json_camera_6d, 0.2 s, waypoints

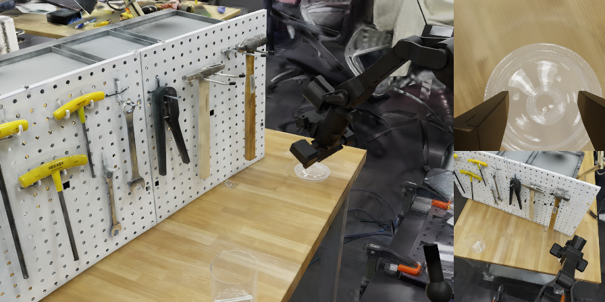R 223 28 1371, -26 65 71, 76 -32 57, 47. Camera 731, 0 -87 -49
{"arm": {"position": [0.223, 0.028, 1.371], "rotation": [-0.596, -0.686, 0.417, 0.761, -0.318, 0.565], "gripper": 0.047}}

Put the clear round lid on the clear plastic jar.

{"arm": {"position": [0.223, 0.028, 1.370], "rotation": [-0.596, -0.686, 0.417, 0.761, -0.318, 0.565], "gripper": 0.003}}
